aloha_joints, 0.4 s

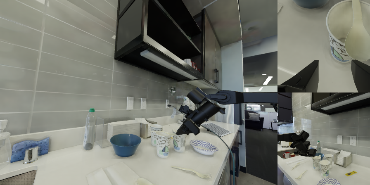R joints 7 95 94 -45 -10 -10, 447 84 150, 66 25 -71, 36 -93 0, 31. Camera 225 553 294, 75 -66 8, -66 -75 6
[0.116, 1.662, 1.638, -0.783, -0.178, -0.181, 0.36]

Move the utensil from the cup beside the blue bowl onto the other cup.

[0.084, 1.869, 1.929, -0.853, -0.145, -0.140, 0.38]
